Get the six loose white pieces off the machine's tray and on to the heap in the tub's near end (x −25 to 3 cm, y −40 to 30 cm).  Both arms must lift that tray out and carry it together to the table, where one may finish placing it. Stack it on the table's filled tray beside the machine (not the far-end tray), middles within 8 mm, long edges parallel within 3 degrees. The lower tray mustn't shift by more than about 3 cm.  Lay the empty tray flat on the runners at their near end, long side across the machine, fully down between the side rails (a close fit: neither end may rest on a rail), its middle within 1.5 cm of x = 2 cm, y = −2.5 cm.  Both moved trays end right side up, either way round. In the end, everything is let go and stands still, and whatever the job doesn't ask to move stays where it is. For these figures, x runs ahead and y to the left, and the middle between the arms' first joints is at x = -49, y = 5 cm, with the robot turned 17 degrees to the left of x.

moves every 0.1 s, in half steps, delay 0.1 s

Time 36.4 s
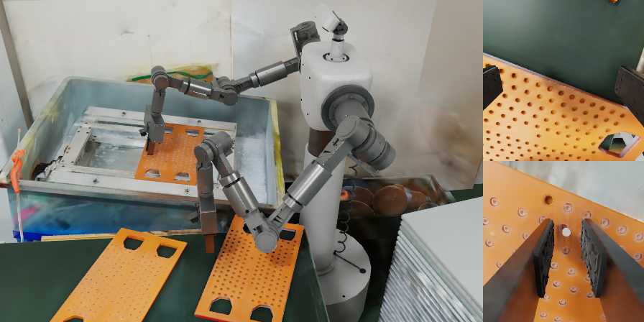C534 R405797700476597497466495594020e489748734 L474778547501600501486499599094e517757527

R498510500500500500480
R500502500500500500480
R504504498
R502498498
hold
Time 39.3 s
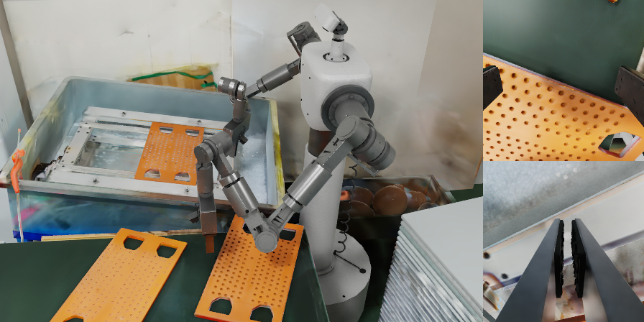C534 R494808708488599507461502408005e503776762 L474778547501600501486499599094e517757527

R529604507513456495496
R502614502510476497496
R494602503508484499496
R494588503506486499496
R496552502504492498516e536528501
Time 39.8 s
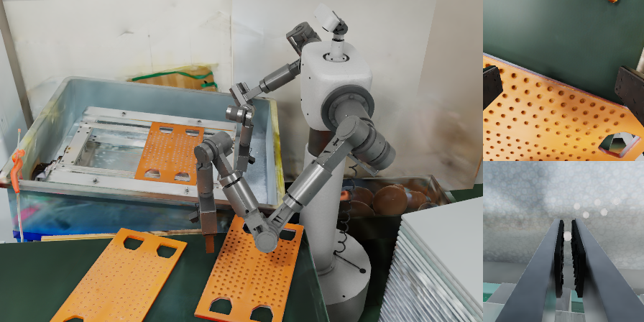C534 R499835708488598514494513401005e509781770 L474778547501600501486499599094e517757527

R500520502502498500516e537528494
R504508500500502500505
hold
hold
hold
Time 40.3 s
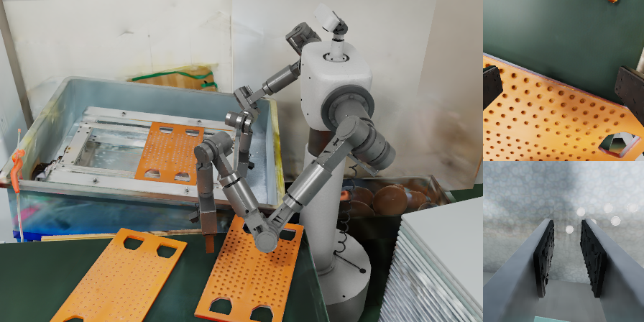C534 R498841709488598515496515401020e513785771 L474778547501600501486499599094e517757527

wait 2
Re475482506
Re453464512
R496498500e447456511
Re445450511
Re439444510
R501500506
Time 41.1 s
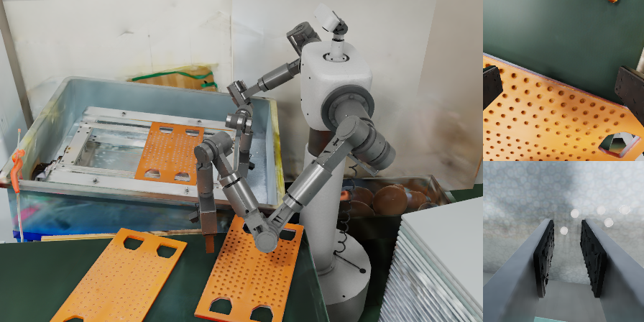C534 R499840708488598514496514401020e505778772 L474778547501600501486499599094e517757527

R501502508
R502502504
hold
R504464504498504500500 L493496533500514502495
R505426507496508502500 L488492565500530504495
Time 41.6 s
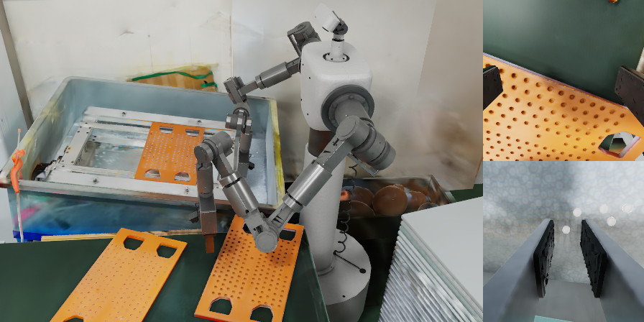C534 R499839708488598515495514401020e501774772 L474777548501600500488500599093e517757528

R505396507494514501500e499500486 L481488597500542504490e470470517
R507376507492516501500e503504472 L477484616499550506491e462460520
R482382518482528500500 L477484618501552506489
R455392532474540497500 L477484618499552506491
R427418551466548495508 L476486620499552508490
